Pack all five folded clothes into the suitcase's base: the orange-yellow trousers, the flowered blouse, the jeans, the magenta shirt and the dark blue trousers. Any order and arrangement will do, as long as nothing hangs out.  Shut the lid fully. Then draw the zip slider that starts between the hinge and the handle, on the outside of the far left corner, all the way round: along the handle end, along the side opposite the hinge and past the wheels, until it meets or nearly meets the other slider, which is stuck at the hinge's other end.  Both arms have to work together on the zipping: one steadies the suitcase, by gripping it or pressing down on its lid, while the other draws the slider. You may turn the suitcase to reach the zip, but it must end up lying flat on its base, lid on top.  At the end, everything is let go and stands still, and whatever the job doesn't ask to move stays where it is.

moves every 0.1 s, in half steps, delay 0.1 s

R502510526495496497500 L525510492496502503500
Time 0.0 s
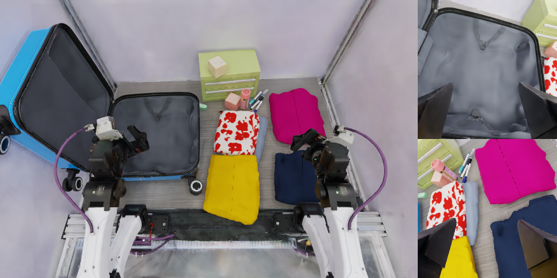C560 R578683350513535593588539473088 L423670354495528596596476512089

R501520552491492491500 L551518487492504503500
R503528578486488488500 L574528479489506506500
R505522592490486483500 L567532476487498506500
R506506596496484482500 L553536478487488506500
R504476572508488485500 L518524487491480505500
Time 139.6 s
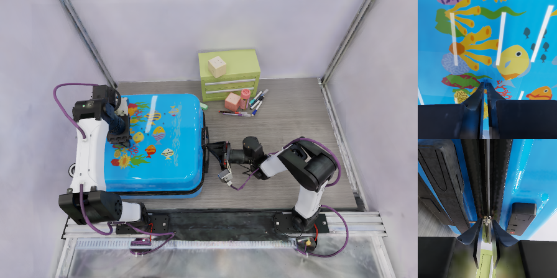C560 R487710355402514514486401503012 L417682352499596529600498509000

R495504378500504500490 L499530492484500500500
R495504376500504500490 L499530492484500500500
R495504380500504500490 L501530492484500500500
R495504376500504502490 L501530492484500500500
R493504376501504504490 L501530492484500500500
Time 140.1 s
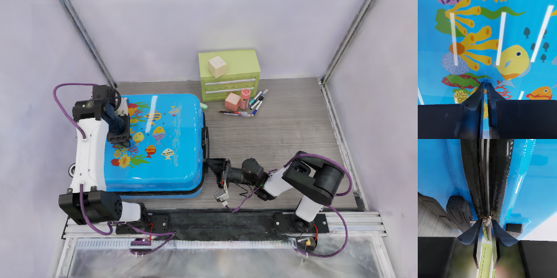C560 R486710337404514526487401505012 L417682352499596529600498509000

R493502382503504504490 L499530492484500500500
R491500380503502506490 L499530492484500500500
R487498381503502506490 L499530492484500500500
R488498403501498506490 L501530492484500500500
R479496408501498508490 L501530492484500500500
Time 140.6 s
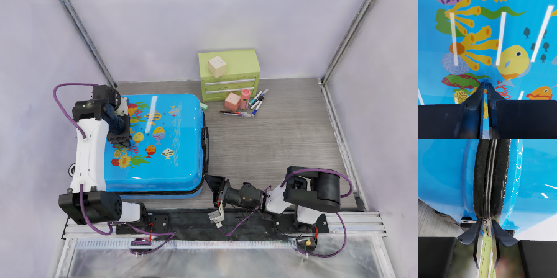C560 R485710322407512535488401504012 L417682352499596529600498509000

R467494412501500508490 L501530492484500500500
R453494410501504510490 L499530492484500500500
R445492413501506510490 L499530492484500500500
R440492430503510510490 L499530492484500500500
R435492442503510508490 L501530492484500500500
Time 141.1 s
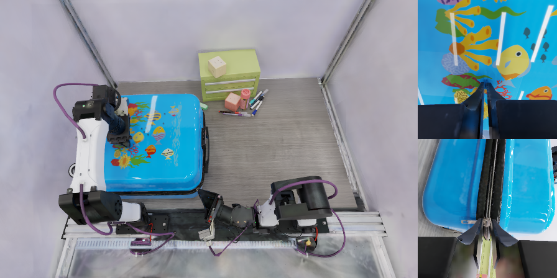C560 R476710310409509541492400503012 L417682352499596529600498509000

R423492456503510508490 L501530492484500500500
R413490468503510506490 L501530492484500500500
R432492475503504506490 L499530492484500500500
R430492478503502504490 L499530492484500500500
R426492478503500504490 L499530492484500500500
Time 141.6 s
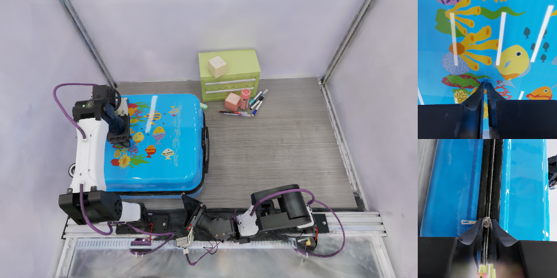C560 R462710307413506549495400503011 L417682352499596529600498509000

R418492479 L501530492484500500500
R412492478503498504490 L501530492484500500500
R410492478 L501530492484500500500
R438494487502498500490 L499530492484500500500
R469498496504500497490 L499530492484500500500
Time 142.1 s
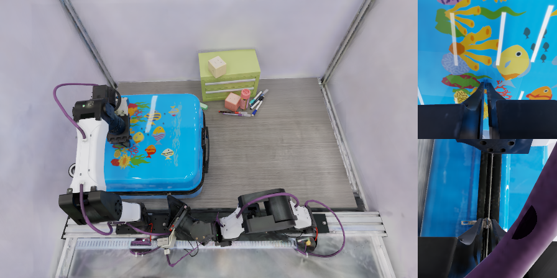C560 R447710307416505554496400503011 L417682352499596529600498509000

R493498497 L499528492484500500500
R497498496 L501530492484500500500
R497498496 L501500492488500502500
R497498496 L501468492492500501500
R497498496 L499440494496500503500
R497500496 L486446490501502506500
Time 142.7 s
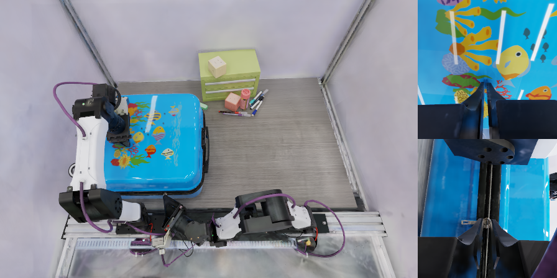C560 R447710307416505554496400503011 L417680353499596528600498509000

R497500496 L473466480501504508500
R497500496 L447494467493508509500
R497500496 L428500466491512511500
R497500496 L431500467493514511500
R497500496 L443500470491518509500
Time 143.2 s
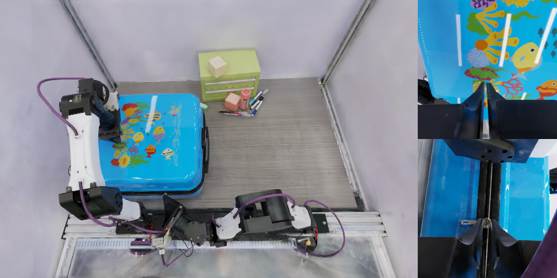C560 R447710307416505554496400503011 L407676351495595529600503509000

R497500496 L456500474491520507500
R497500496 L462502475491518505500
R497500496 L469502478492516503500
R497498496 L477502483492514501500
L484502486494514499500
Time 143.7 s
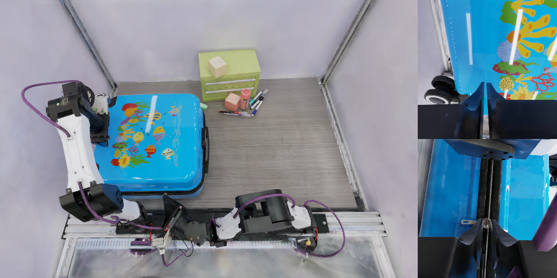C560 R447710307416505554494400501011 L398676348491596528600508503000

L486502488493512497500
L488502490493512497500
L488502490493510497500
L491500491493510497500
L497498492495508497500
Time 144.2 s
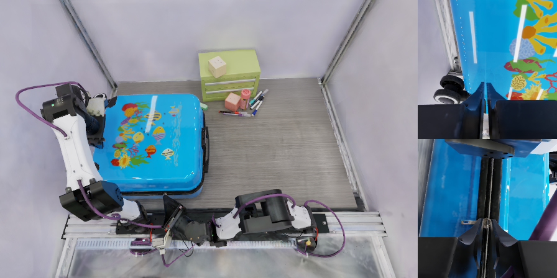C560 R446710307416505554494400501011 L395677348492596526600509500000

L501496494497506496500
L505494495497506496500
L505494495497506496500
L505494495497506496500
L505494495
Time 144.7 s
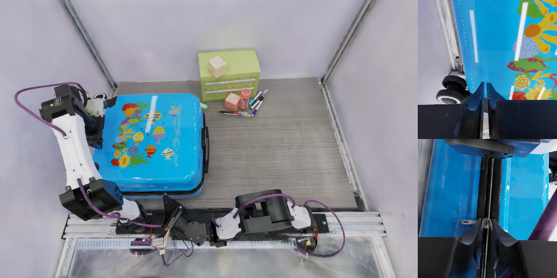C560 R446710307416505554494400501011 L394677347492596525600509498000

L505494495
L503498495
L503500495
hold
hold
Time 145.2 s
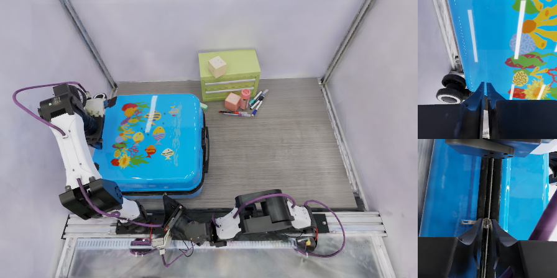C560 R446710307416505554494400501011 L395676347494597525600507496000

hold
hold
L476500489499504506500
L454500476497510510500
L432500461494516515500
L423500452492522517500
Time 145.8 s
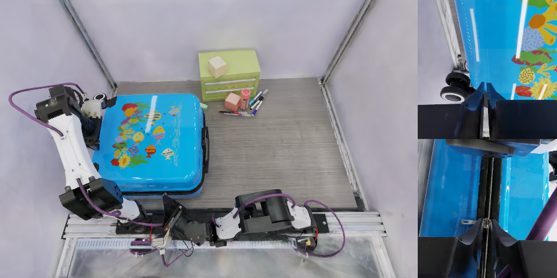C560 R446710307416505553494400501011 L390676344492597524599509495000

L425500452491526520500
L440522458485526510500
L455544464478524501500
L472562476477518493500
L484570490478512489500
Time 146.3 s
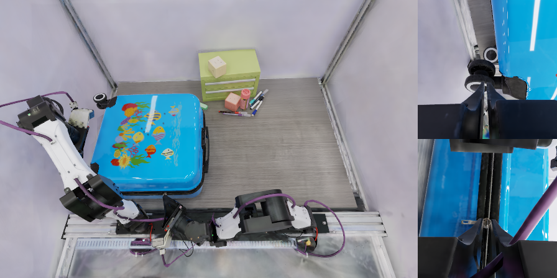C560 R446710307416505553494400501011 L379680337492598518598511483000

L494570499485508492500
L497564505491504495500
L498550498492502497500
L498540498494502499500
L498534498
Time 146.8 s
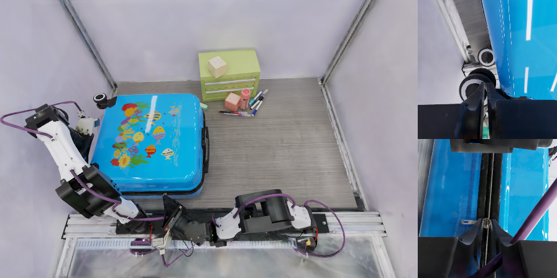C560 R446710307416505553494400501011 L379690337498599511598504480000

L499538496
L501532494494500501500
L503520490
L504508485
L505506479
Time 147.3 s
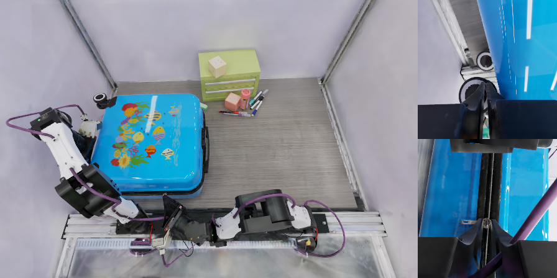C560 R446710307416505553494400501011 L379694336499600510598502479000

L507504475
L508502471
L505500475
L505500479
L504502483
